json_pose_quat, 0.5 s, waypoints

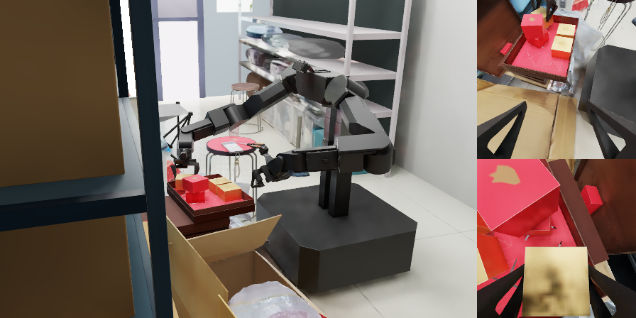R 579 -140 52, 18 56 -81, 95 -31 0, 80. L 366 247 165, 24 -65 -72, -94 -33 -2, 99. Camera 989 1685 829, -32 -88 -34, -94 34 0
{"right": {"position": [0.579, -0.140, 0.052], "rotation": [0.181, -0.769, -0.560, -0.249], "gripper": 0.080}, "left": {"position": [0.366, 0.247, 0.165], "rotation": [0.207, 0.754, -0.541, 0.310], "gripper": 0.099}}

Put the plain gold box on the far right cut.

{"right": {"position": [0.575, -0.135, 0.033], "rotation": [0.185, -0.773, -0.557, -0.240], "gripper": 0.077}, "left": {"gripper": 0.100}}
